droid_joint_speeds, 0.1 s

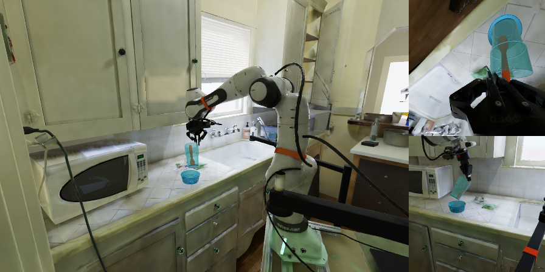R joints -30 4 5 -109 -14 121 43, 534 -308 226, 2 -24 -97, 89 45 -9, 4. Camera 48 813 581, 36 -90 -24, -93 -37 0

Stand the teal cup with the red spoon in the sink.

[-0.01, -0.01, -0.04, -0.03, -0.04, 0.04, 0.05, 1.00]
